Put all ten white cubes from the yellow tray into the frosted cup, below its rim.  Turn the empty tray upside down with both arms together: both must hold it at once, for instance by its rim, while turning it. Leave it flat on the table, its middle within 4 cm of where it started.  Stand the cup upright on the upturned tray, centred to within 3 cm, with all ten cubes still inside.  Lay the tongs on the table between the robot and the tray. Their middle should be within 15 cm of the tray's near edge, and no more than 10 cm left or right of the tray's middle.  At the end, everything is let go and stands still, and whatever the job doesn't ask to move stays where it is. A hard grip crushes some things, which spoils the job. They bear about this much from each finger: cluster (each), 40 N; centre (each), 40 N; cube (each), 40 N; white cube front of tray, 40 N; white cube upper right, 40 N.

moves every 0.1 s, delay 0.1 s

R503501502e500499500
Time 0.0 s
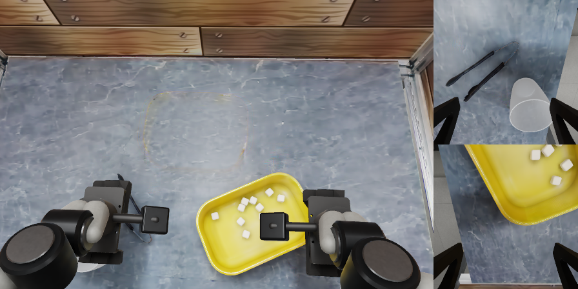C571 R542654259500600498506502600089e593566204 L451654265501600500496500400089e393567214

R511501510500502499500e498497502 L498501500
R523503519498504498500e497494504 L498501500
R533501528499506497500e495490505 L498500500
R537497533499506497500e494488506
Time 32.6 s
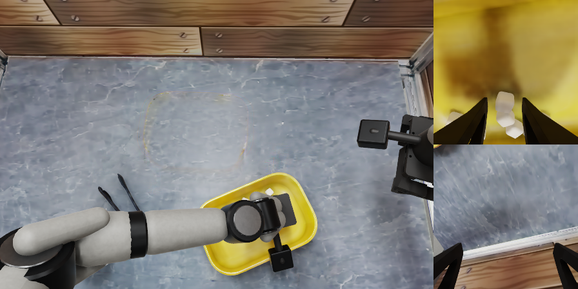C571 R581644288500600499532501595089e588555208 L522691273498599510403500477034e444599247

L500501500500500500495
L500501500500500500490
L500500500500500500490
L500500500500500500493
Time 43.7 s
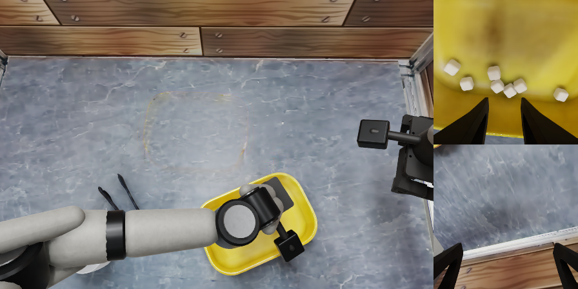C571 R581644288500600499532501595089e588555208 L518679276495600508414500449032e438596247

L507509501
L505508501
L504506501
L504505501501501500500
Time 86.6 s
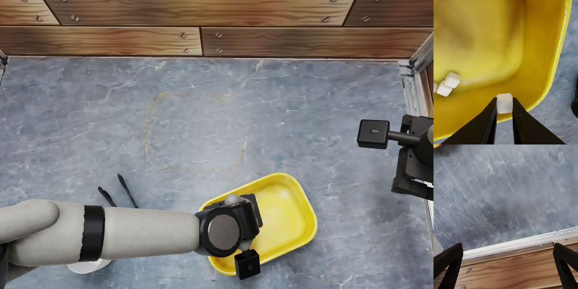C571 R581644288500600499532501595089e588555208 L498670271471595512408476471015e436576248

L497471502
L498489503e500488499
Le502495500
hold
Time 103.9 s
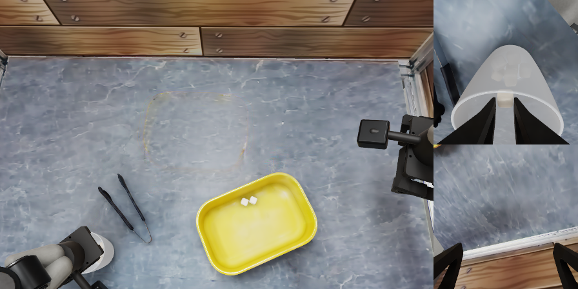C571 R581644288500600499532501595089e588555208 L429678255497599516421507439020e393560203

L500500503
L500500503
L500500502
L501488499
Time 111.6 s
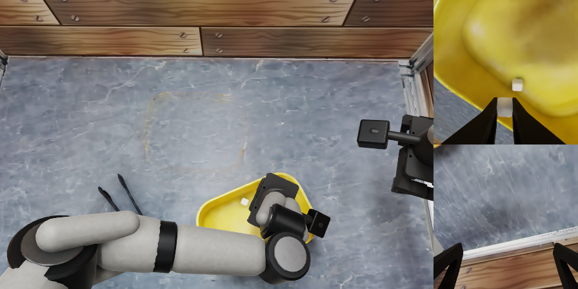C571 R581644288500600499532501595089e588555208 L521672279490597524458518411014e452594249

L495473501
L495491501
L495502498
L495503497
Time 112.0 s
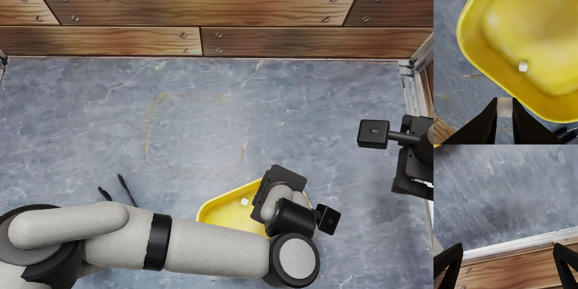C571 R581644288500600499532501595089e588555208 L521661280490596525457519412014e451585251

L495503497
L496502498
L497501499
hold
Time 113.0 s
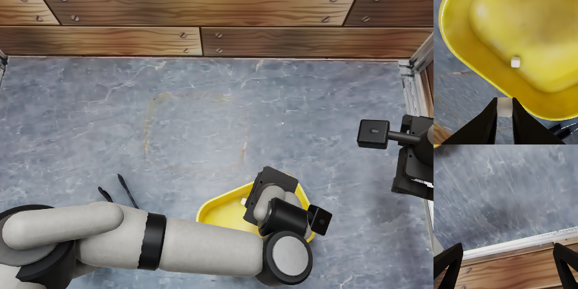C571 R581644288500600499532501595089e588555208 L515664280487597522457515411014e447584250

L449509510497502505500e466490493
L439510507496502506500e460487490
L431508504496502506500e456483485
L426506499495502505500e453480480
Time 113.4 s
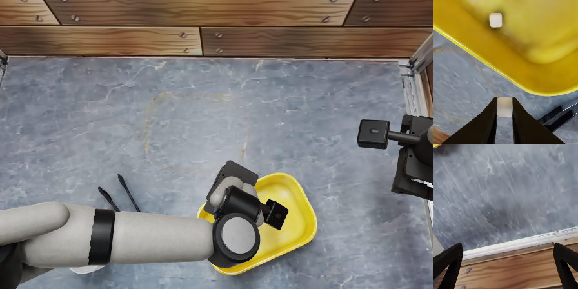C571 R581644288500600499532501595089e588555208 L495668282480596518454507412014e435581247

L423503494494501504500e451477474
L422500488493499502500e452475468
L425497481493499501500e455473463
L430493476494498499500e459471458
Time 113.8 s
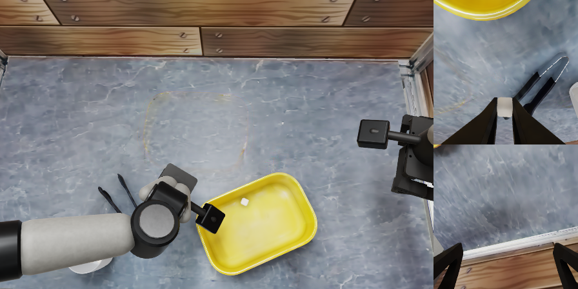C571 R581644288500600499532501595089e588555208 L461670278475597506452493412014e414571236

L438490472494498498500e464472455
L446487470494497496500e470473452
L455486468495496495500e476475452
L463485468497496495500e481477453
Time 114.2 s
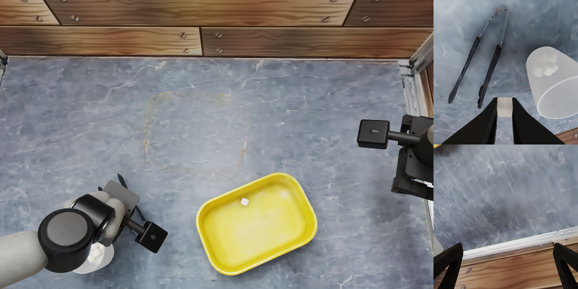C571 R581644288500600499532501595089e588555208 L439666265479598495455486412014e401561219

L473486471498497494500e486480456
L480487475499497494500e491483461
L486488481499497494500e495487468
L492491486500498495500e497491476
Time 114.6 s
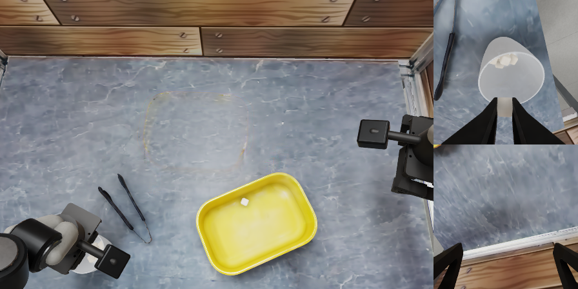C571 R581644288500600499532501595089e588555208 L430662255486598490458485411014e395555205

L497494494501499497500e499495486
L500497499e500498494
L502498501
L503498502
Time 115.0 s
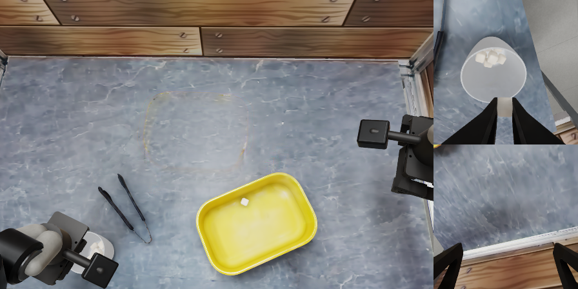C571 R581644288500600499532501595089e588555208 L427660252489599489459485410014e394552200

L503499503
L503499503
L502499503
L502499502
L502499502
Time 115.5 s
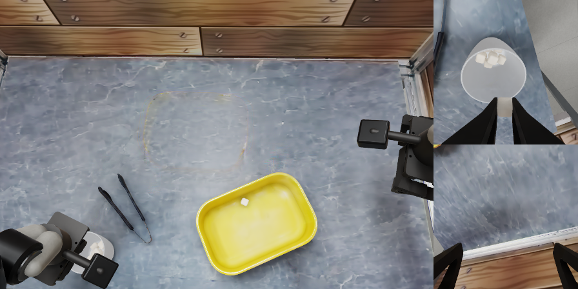C571 R581644288500600499532501595089e588555208 L428660252489599489459486410014e394553200

L501499502
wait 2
L500511500
L499522500
L499532497
L498535496
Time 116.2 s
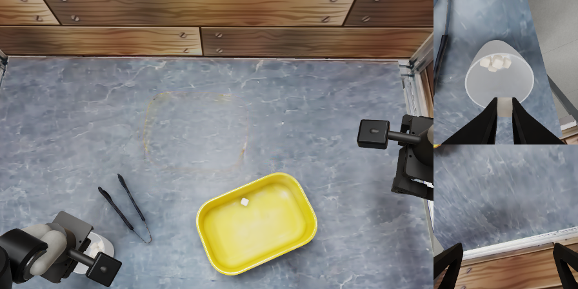C571 R581644288500600499532501595089e588555208 L428666253490599491458488410014e394555203

L498532494
L497528495
L497518496
L499510497
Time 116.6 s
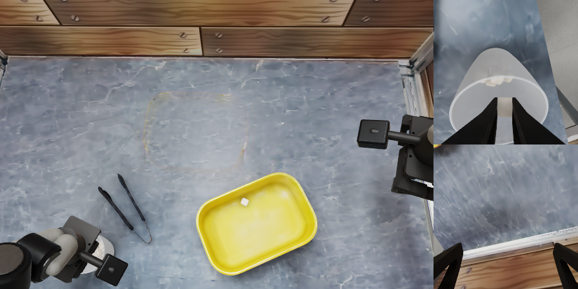C571 R581644288500600499532501595089e588555208 L428676251490599490458487410014e394560208

L499504498500500501514
L498503499500500501508
L498502498
L498502498
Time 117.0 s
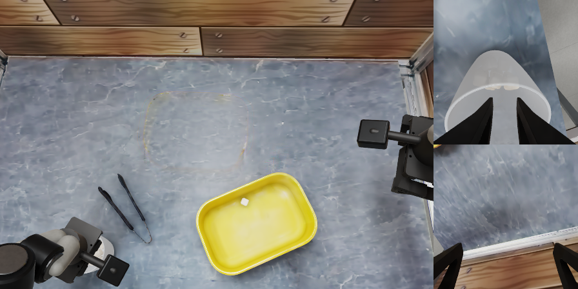C571 R581644288500600499532501595089e588555208 L428677252490599490458487410023e394561209

L498502498
L498502498
L500491499
L502479501
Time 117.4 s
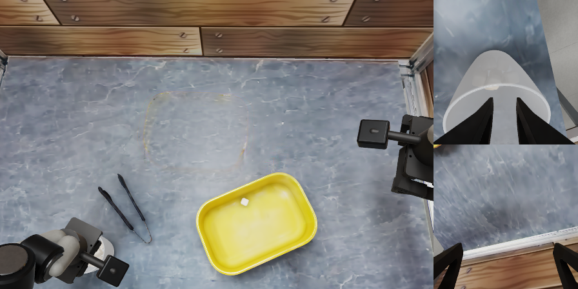C571 R581644288500600499532501595089e588555208 L428677251490599490458487410022e395560208

L514464508503502501500
L523457514505503502500
L531470515505504502500
L532486515504503502500
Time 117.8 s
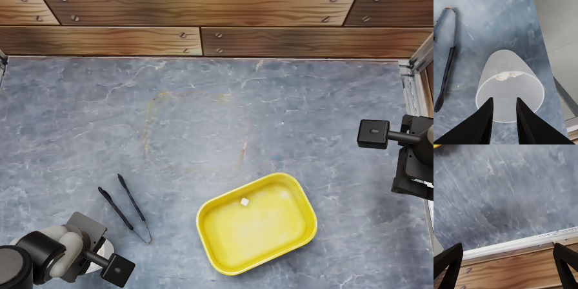C571 R581644288500600499532501595089e588555208 L436663255488599496456491411022e396557208

L536495513503504502500
L539498513503504501504
L539502513503504501500
L538504512503504501500
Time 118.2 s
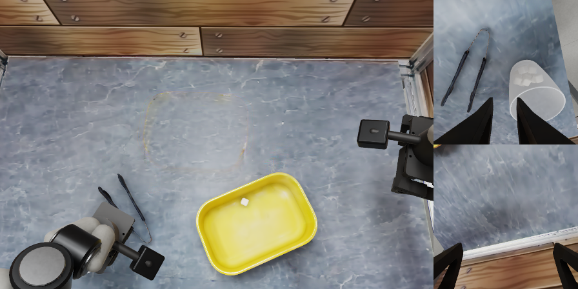C571 R581644288500600499532501595089e588555208 L449663259485599501453494412025e399559216

L525502507502503500500
L524502508502502500500
L527503512503501501500
L539504513503504501500
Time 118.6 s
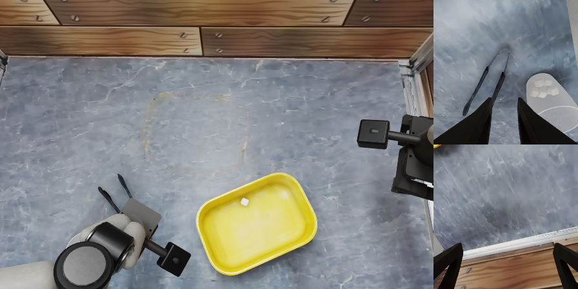C571 R581644288500600499532501595089e588555208 L460665262485599505450497413025e404564225

L526502507502503501500
L524502508502502501500
L528503511503502501500
L539504513503503500500
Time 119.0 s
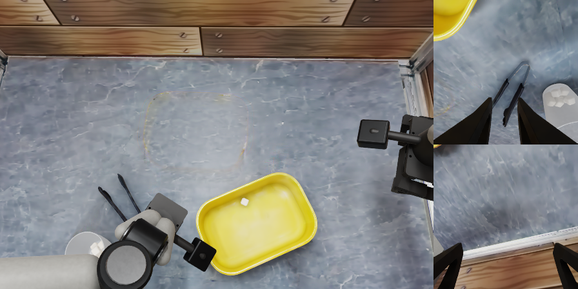C571 R581644288500600499532501595089e588555208 L470666266483598510447499415025e411569234

L526502507
L524502508502502501500
L528503510503502502500
L539504511503504501500
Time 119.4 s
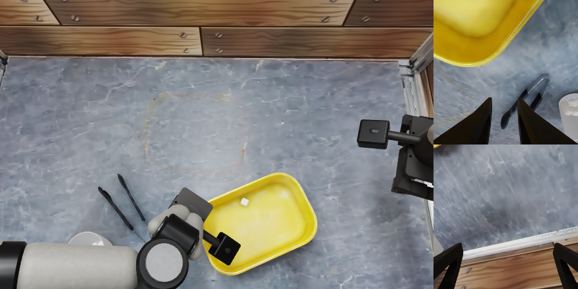C571 R581644288500600499532501595089e588555208 L481668270482597514445502416025e420574240

L527503505
L524503507502501500500
L528503511503501501500
L538504512503503501500
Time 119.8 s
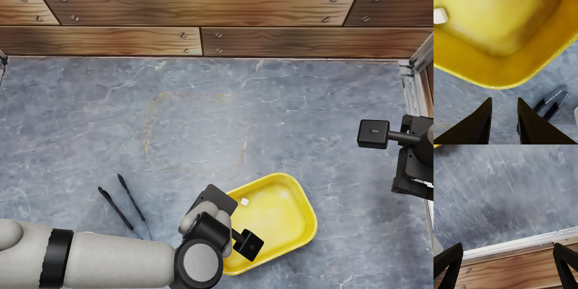C571 R581644288500600499532501595089e588555208 L490669272482597517443504418025e428578245

L528501506
L524504507502502500500
L527508511502501501500
L533510510502502501500
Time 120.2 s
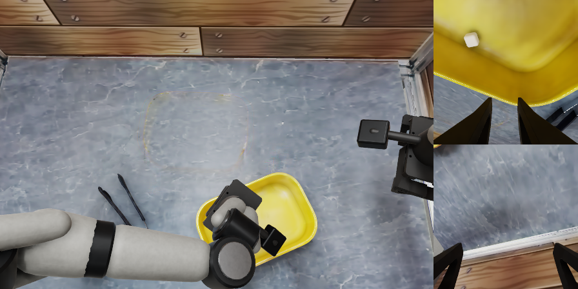C571 R581644288500600499532501595089e588555208 L501672276481596522440506420025e438582248

L528507505
L517511504501501500500
L510515504
L506516503
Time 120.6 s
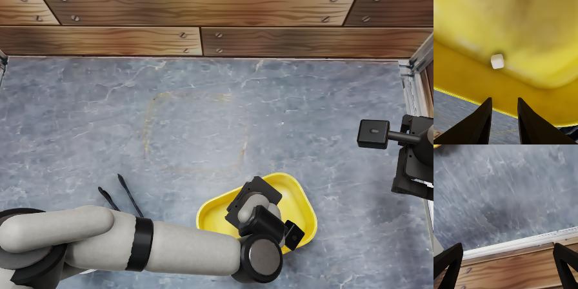C571 R581644288500600499532501595089e588555208 L510677279480595525439508421025e448587250

L507513501
L506510501
L505508501
L504506501500502500500
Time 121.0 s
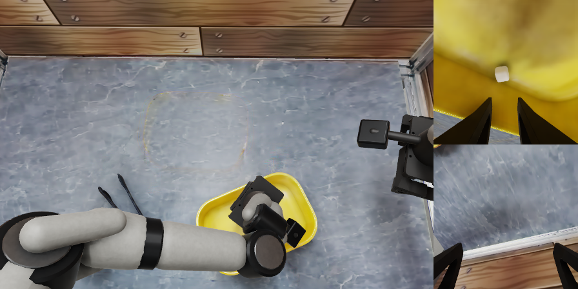C571 R581644288500600499532501595089e588555208 L511681280481595524439508421025e450590249

L503506501
L503506501
L503506501
L504505500
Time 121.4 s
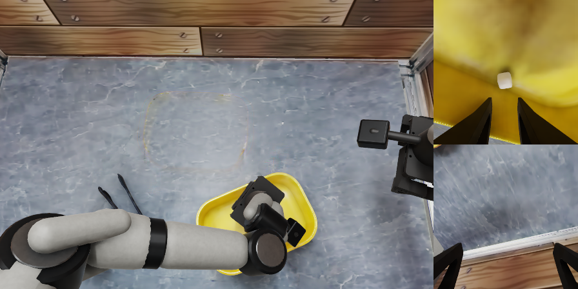C571 R581644288500600499532501595089e588555208 L512683280481595525438508422025e451592249

L503503500
L502502500
hold
hold
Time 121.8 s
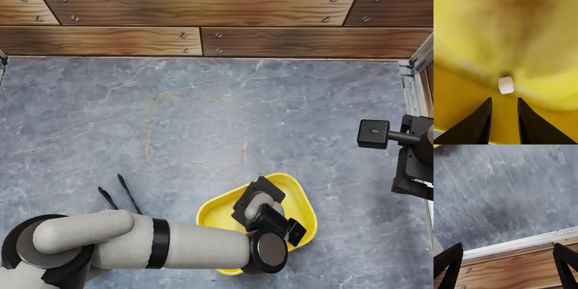C571 R581644288500600499532501595089e588555208 L512684280481595525438508422025e451593249

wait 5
L499504500501503500500
L497507500501505500500
L495511500500503500500
L494512502
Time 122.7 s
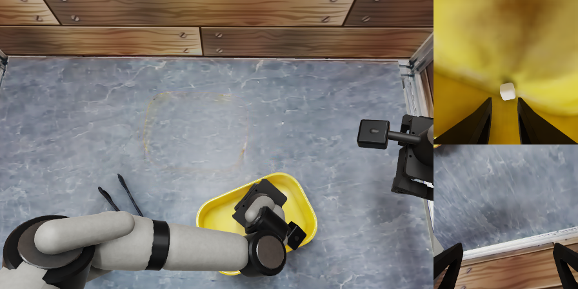C571 R581644288500600499532501595089e588555208 L514686280483595527434509426025e451594249

L494513502
L496512501
L498508501
L498504500
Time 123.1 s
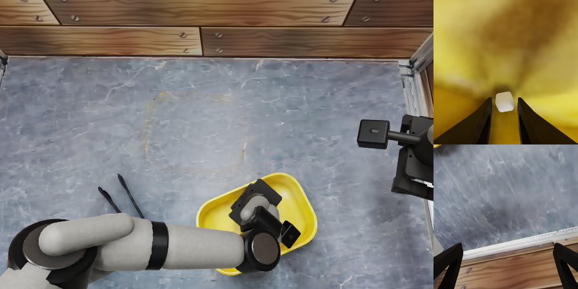C571 R581644288500600499532501595089e588555208 L511691281482595526435509425025e451596248

L500501500500500500495
L500500500500500500495
L500500500500500500490
L500500500500500500490
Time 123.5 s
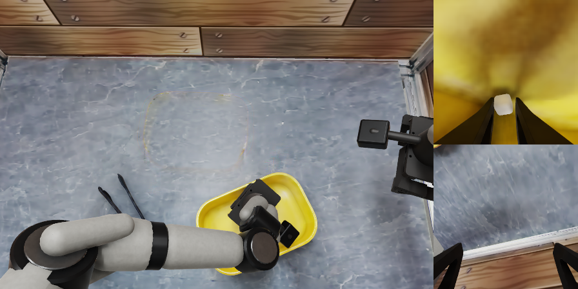C571 R581644288500600499532501595089e588555208 L511691281482595526435509425019e451597248

L500500499500500500491
L500500500500500500491
L500500500500500500495
L500500500500500500495
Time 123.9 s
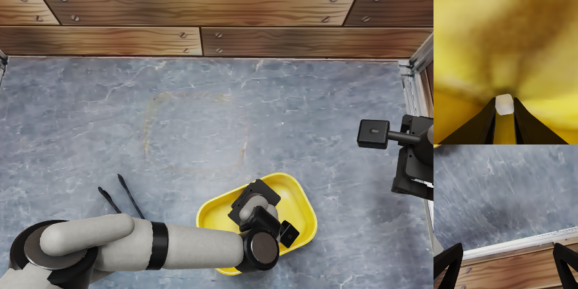C571 R581644288500600499532501595089e588555208 L511691281482595526435509425017e451596248

L501491498500500500495
L502482497500500500505
L502467497
L500459497
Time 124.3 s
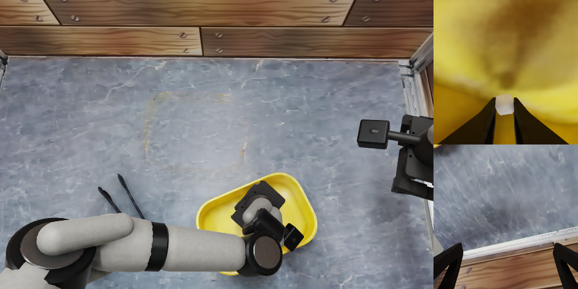C571 R581644288500600499532501595089e588555208 L514687279484595527433510426017e451594249

L499454498
L500453500
L498457502
L496463503
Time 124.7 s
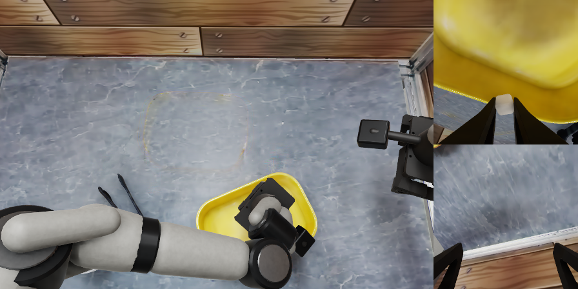C571 R581644288500600499532501595089e588555208 L515670277484595527433509427017e449583250

L495479503
L497491503
L497498500
L497499500
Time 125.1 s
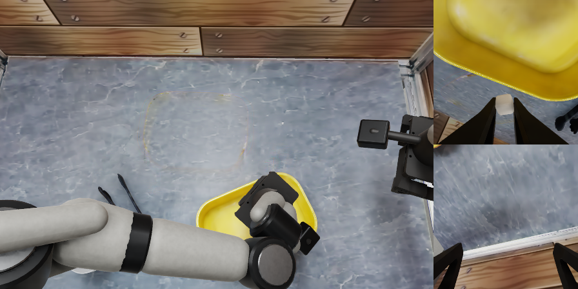C571 R581644288500600499532501595089e588555208 L514663278483595528433510427017e448577250

L497499500
L497499500
L498499501
hold
hold
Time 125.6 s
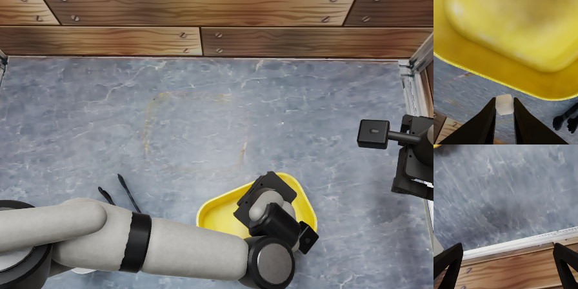C571 R581644288500600499532501595089e588555208 L514663278483595527434509426017e447577250

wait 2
L497500501e498499500
L490502502498500501500e492499499
L480505505497501501500e484498497
L469508507496502501500e475497495
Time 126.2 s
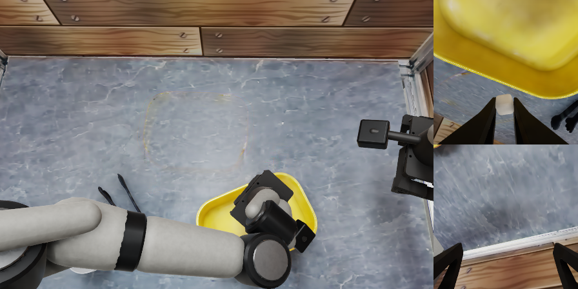C571 R581644288500600499532501595089e588555208 L511663278482595525434507425017e445577250

L459511507496501501500e467496491
L451511507495501500500e462495488
L445511503494501499500e457493483
L439510499493501499500e454491478
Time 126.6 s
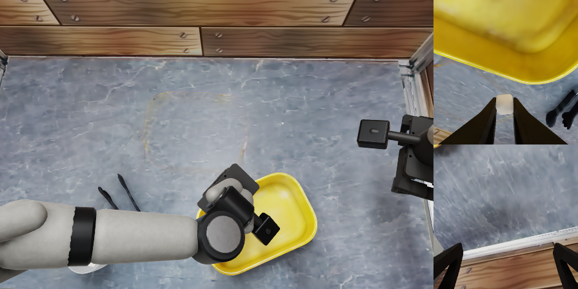C571 R581644288500600499532501595089e588555208 L492668281481597517432500427016e430574245

L437509494492500498500e454490473
L436507489492500496500e454488468
L436504483492499495500e456485463
L438501478493498494500e460484459
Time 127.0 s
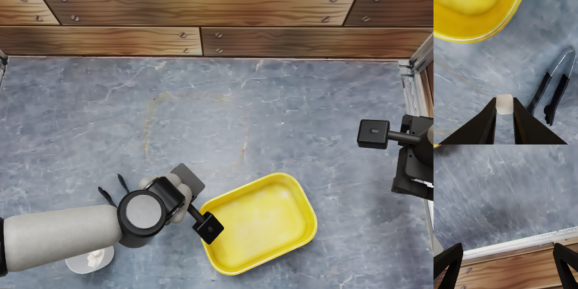C571 R581644288500600499532501595089e588555208 L467670278485599505431493428016e412569234

L442497474493498493500e464482456
L447495470494498492500e469482454
L453491469495498492500e475481454
L459489468496498492500e481481455
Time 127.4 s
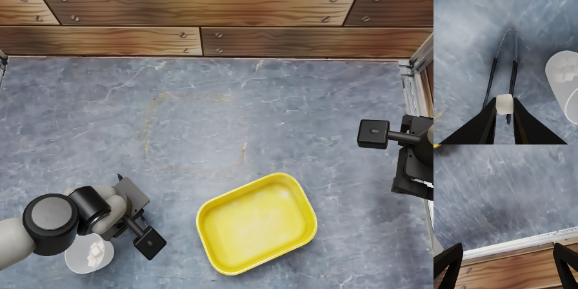C571 R581644288500600499532501595089e588555208 L445668267494600496431493428016e399562218

L466488469497498492500e486482457
L473487471497497492500e490484461
L479488475498497493500e494486466
L485490479499498494500e497489473
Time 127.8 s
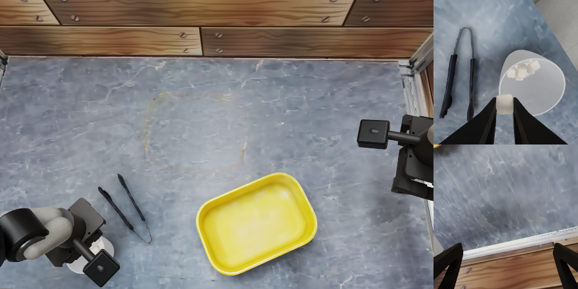C571 R581644288500600499532501595089e588555208 L433662257504599491433496426016e393556203

L490493483499499495500e499492480
L495496490500499497500e499495488
L499499496e500498495
L502500499
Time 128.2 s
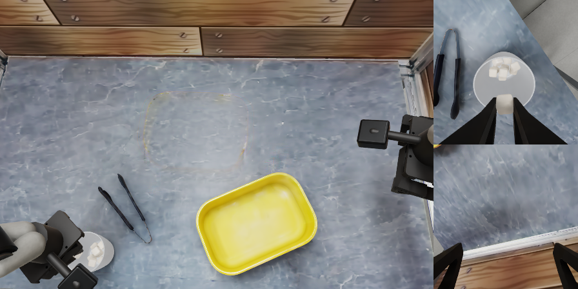C571 R581644288500600499532501595089e588555208 L430660252508599490434498425016e393553197

L502501499
L502501500
L502501500
L502501500
L502500499
